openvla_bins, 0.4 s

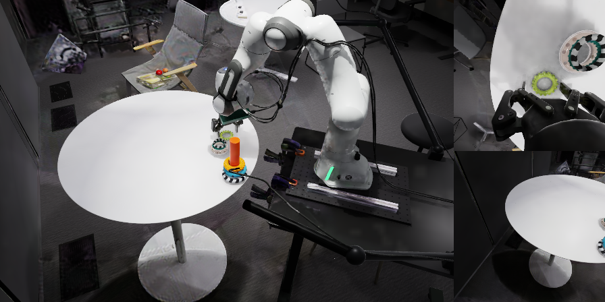R 3 -80 1632, 3 73 69, -93 27 -25, 88. Camera 1045, 0 -74 -67

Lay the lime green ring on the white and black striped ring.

128 128 128 128 128 128 255
